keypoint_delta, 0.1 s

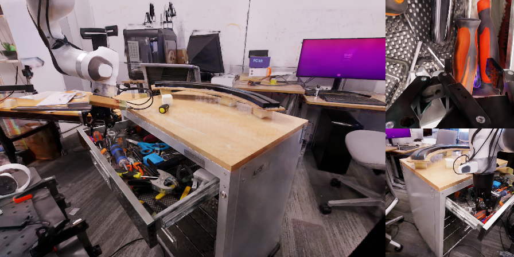R -405 346 733, -24 96 -16, -80 -29 -52, 45. Camera 263, 0 40 91, 100 0 0

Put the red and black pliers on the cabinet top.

R497510502502499502509505505
